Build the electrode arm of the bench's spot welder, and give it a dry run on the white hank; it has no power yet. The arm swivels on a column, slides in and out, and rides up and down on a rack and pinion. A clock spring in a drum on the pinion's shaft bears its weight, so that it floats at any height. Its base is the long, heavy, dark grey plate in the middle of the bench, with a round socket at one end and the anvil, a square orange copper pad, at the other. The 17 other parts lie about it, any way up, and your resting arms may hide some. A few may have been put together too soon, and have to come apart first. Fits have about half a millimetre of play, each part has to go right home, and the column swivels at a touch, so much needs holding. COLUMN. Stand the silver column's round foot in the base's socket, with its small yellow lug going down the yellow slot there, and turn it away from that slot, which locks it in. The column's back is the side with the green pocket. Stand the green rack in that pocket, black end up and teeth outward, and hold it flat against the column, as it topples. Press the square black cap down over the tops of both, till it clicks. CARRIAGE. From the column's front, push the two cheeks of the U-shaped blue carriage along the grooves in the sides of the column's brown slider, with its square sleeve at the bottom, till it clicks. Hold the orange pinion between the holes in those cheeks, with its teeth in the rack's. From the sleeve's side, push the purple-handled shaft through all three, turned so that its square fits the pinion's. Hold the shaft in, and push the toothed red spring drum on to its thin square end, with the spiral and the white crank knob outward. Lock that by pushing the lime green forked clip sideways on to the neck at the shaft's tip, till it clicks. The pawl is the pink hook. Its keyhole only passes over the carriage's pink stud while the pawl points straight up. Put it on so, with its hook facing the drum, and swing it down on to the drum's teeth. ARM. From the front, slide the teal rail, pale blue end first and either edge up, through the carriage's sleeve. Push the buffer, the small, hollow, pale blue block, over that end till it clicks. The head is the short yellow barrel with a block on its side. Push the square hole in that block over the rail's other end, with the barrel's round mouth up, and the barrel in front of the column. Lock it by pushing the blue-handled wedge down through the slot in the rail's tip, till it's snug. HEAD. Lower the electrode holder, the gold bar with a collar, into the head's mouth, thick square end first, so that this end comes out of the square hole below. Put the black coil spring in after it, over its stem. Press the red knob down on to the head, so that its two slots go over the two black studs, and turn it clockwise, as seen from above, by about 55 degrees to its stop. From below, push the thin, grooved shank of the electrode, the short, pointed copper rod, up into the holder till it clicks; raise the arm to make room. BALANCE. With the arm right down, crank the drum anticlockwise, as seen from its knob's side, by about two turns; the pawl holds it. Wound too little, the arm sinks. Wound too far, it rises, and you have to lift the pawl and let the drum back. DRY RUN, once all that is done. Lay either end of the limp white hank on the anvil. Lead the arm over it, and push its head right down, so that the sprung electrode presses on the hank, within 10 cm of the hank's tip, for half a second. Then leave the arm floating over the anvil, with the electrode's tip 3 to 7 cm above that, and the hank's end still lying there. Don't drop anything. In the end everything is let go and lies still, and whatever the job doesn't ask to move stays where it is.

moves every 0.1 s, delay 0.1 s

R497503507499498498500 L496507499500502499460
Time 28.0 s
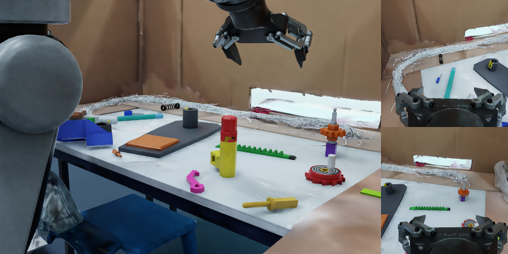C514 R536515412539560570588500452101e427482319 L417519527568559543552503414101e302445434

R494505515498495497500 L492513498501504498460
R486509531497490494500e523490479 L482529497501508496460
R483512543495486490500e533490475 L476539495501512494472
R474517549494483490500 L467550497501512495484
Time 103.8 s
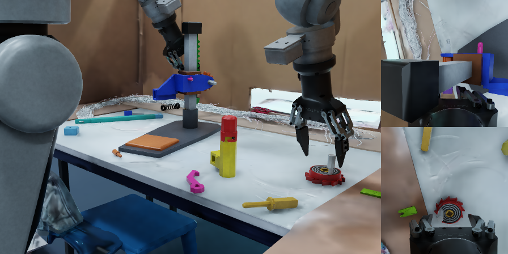C514 R562561423522596516444499583075e547415360 L507539531543586525425550456032e423398521

R504512501 L504503502
R503508501 L502501500e497505503
R502504501499500500460 L501501499500500500468e497504503
R501501501499500500460 L499501500500500500468
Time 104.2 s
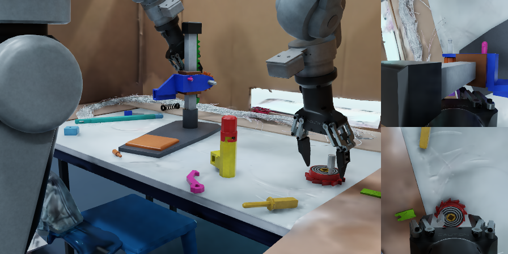C514 R563565423522596516445499583064e548418363 L509540532544586526426551457021e423400522

R501500501500500500460e500503496 L499501500500500500480
R501500500500500500460e500503495 L500500500500500500481
R501500500500501500460 L500500500500500500481
R501500500500500500460 L500500500500500500481
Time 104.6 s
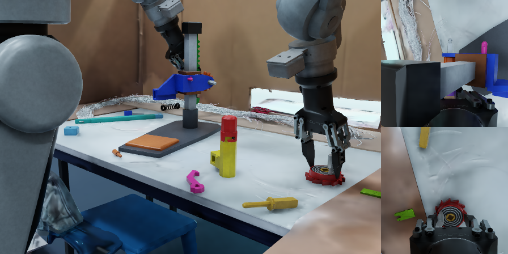C514 R563565423522596516445499583056e548418363 L509540532544586526426551457020e423400522

R501496500
R501491500
R495484509504502503490
R489479518507503507490
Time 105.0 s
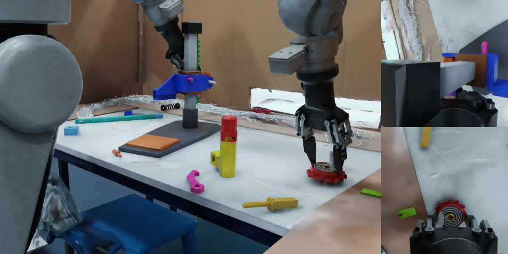C514 R563562424521596517445497584056e547417360 L509540532544586526426551457020e423400522

R481478536514505514490
R476478550519508519490
R476480554521509522490
R474482556522509523490e499521489
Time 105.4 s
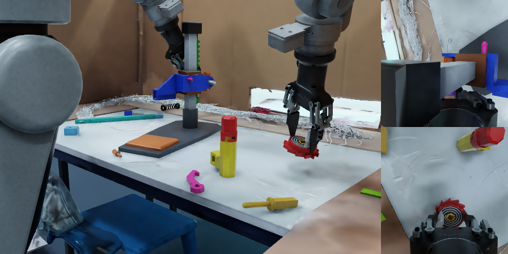C514 R554554440501593536456468584056e546417355 L509540532544586526426551457020e423400522

R474483554522510523490e500526494
R473483554523510523490
R473484553522509523490
R472485553521509524490
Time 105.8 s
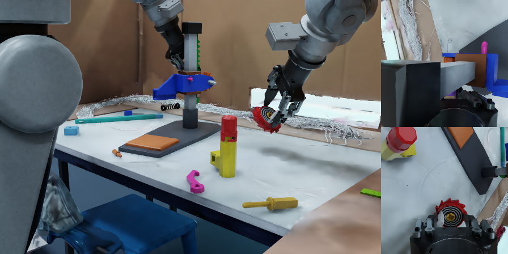C514 R542545464479572567486430570056e546427355 L509540532544586526426551457020e423400522

R472486553521509523490e502538519
R472486553521509523490e499545521
R472486552521509523490
R473487551520508522490
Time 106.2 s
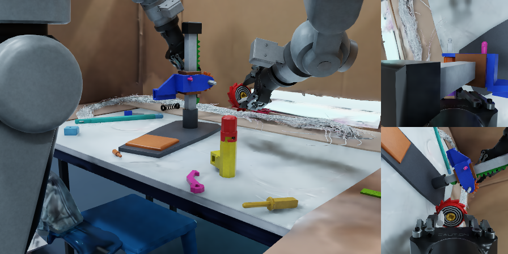C514 R529536489470532590525412540056e547443366 L509540532544586526426551457020e423400522

R478492540514506516490
R483496531509504510490e492530517
R491497519504502504490e494518507
R495499511
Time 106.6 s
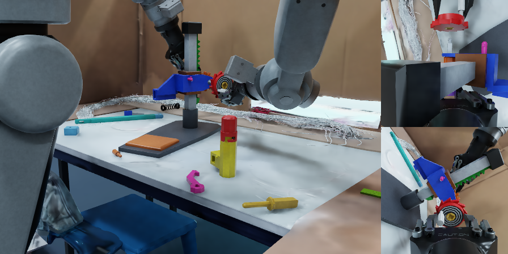C514 R522534502471514595541413525056e545454375 L509540532544586526426551457020e423400522

R501499504
hold
hold
hold
